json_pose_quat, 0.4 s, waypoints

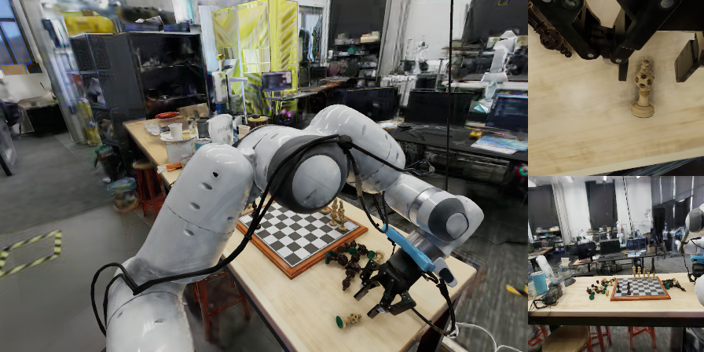R 370 -264 45, -59 48 -65, -64 -77 0, 49. Camera -116 -311 611, 75 50 -43, 54 -84 -5
{"arm": {"position": [0.370, -0.264, 0.045], "rotation": [0.141, -0.854, 0.307, 0.397], "gripper": 0.049}}

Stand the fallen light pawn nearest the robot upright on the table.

{"arm": {"position": [0.346, -0.244, 0.018], "rotation": [0.134, -0.861, 0.305, 0.384]}}
